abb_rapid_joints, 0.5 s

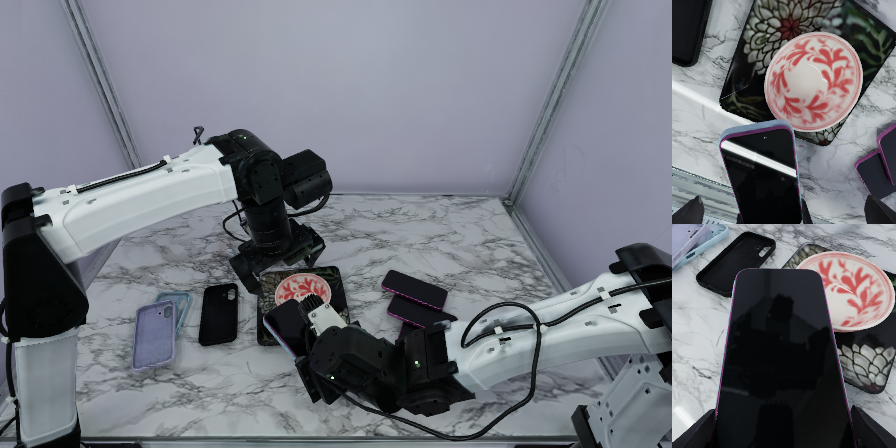R joints 83 99 58 -6 33 31, 143 20 110, 62 51 -60, 63 -77 0, 75. L joints -54 113 114 -84 -1 -89, 236 80 190, 10 -9 -99, 58 -81 13, 94. Camera -175 0 652, 77 -1 -64, 0 -100 2
T_ROB_R: MoveAbsJ [83.3,98.9,57.8,-5.7,33.0,30.6], vmax, fine, tool0;
T_ROB_R: g_MoveTo 75.1;
T_ROB_L: MoveAbsJ [-53.7,112.7,114.3,-84.2,-1.0,-89.4], vmax, fine, tool0;
T_ROB_L: g_MoveTo 94.2;

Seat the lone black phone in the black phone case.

T_ROB_R: MoveAbsJ [84.0,101.3,62.2,-10.5,36.8,33.9], vmax, fine, tool0;
T_ROB_R: g_MoveTo 54.7;
T_ROB_L: MoveAbsJ [-57.8,119.6,119.1,-90.9,1.3,-93.9], vmax, fine, tool0;
T_ROB_L: g_MoveTo 94.4;
